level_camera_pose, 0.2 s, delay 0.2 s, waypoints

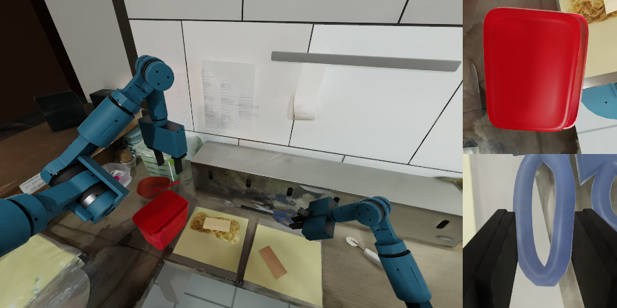R 245 656 467, -53 76 37, 47 -9 88, 23. L -197 408 505, -1 100 1, 86 1 -51, 72. Base. Camera 689, 0 58 81, 100 -1 0
R561664367447576537547491588023 L451602376499600501586501449072 B500500500

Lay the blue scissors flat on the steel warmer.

R562663366447576537548491587000 L451602377500600501586500449072 B500500499
